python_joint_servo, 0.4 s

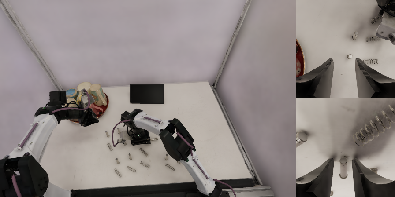R joints 45 133 108 -69 4 -52, 315 -41 13, 0 -9 -100, 99 12 -1, 32. L joints 4 90 77 -41 49 46, 371 220 194, 39 -74 -55, -88 -48 2, 37. Camera -105 -46 859, 66 -1 -75, -5 -100 -3
right.servo_j([0.788, 2.329, 1.881, -1.196, 0.067, -0.906])
right.gripper.move(0.032)
left.servo_j([0.068, 1.569, 1.337, -0.714, 0.861, 0.807])
left.gripper.move(0.037)

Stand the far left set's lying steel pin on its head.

right.servo_j([0.787, 2.328, 1.883, -1.198, 0.068, -0.902])
right.gripper.move(0.017)
